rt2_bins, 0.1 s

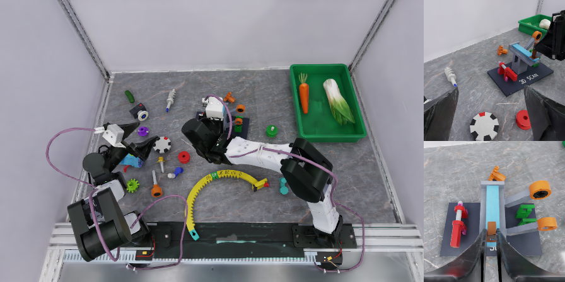R 372 45 153, 95 -17 -27, -17 -98 4, 10. L 298 277 206, 76 -63 15, -64 -77 0, 81. Camera -149 24 948, 48 4 -88, 1 -100 -4

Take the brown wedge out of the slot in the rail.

0 128 128 128 128 128 128 243 128 128 128 128 128 128 0
